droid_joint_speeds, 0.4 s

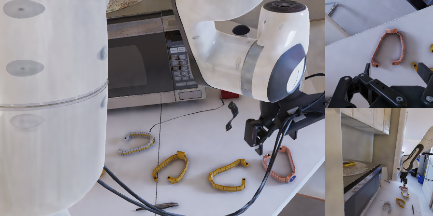R joints -29 23 0 -132 -4 155 -57, 456 -252 61, -2 -1 -100, -55 84 0, 88. Camera -101 -184 691, 71 23 -66, 17 -97 -15

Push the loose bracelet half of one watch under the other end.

[-0.01, 0.02, 0.01, 0.00, 0.02, 0.03, -0.03, 0.00]
